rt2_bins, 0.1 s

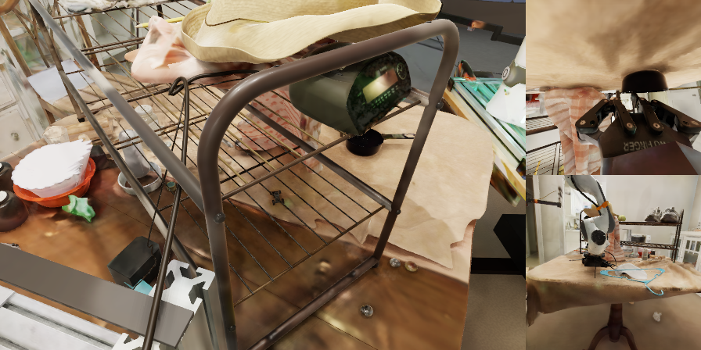R 490 188 50, 24 84 -49, -95 30 7, 28. Camera 661 892 496, 4 -76 -64, -100 -6 0

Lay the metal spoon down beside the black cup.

0 129 119 137 127 127 125 156
